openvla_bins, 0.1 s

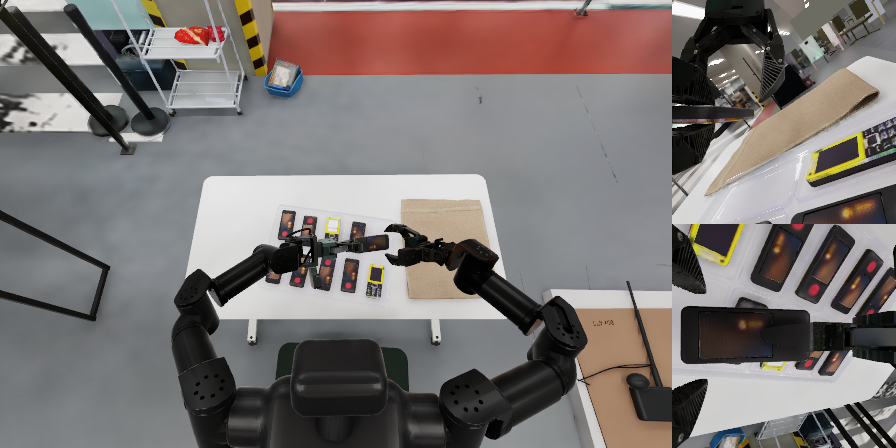R 168 64 1193, -62 -9 78, -5 -99 -16, 77. L 104 68 1181, 95 -9 31, -32 -14 94, 13. Camera 1243, -2 -42 -91

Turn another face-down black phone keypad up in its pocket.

128 128 128 128 128 128 237 128 128 129 114 129 124 0
